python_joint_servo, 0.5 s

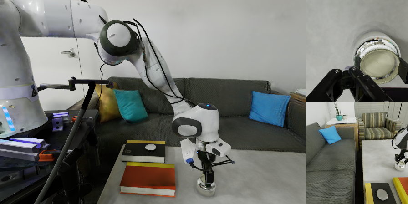R joints 15 90 -18 -64 37 155 -9, 673 3 58, 8 -2 -100, 18 98 0, 60. Camera 383 -563 617, 9 94 -32, 100 -10 0
arm.servo_j([0.269, 1.569, -0.308, -1.110, 0.650, 2.697, -0.153])
arm.gripper.move(0.060)

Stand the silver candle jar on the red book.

arm.servo_j([0.298, 1.354, -0.297, -1.359, 0.657, 2.729, -0.196])
arm.gripper.move(0.019)
